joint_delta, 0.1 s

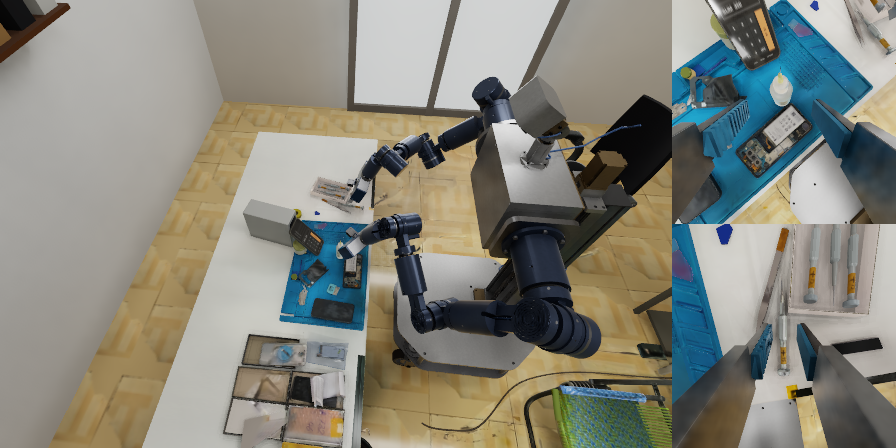R joints 135 -85 33 86 21 -99 -115, 474 -273 55, 34 -6 -94, -17 -98 0, 24. L joints -116 -110 152 -89 -1 91 -27, 462 14 120, 38 -32 -87, -64 -77 0, 59. Camera 420 710 1197, 7 -59 -80, -99 -12 -1

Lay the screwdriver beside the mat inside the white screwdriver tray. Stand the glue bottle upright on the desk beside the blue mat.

R479503485474486546498498 L502493495575506429507499
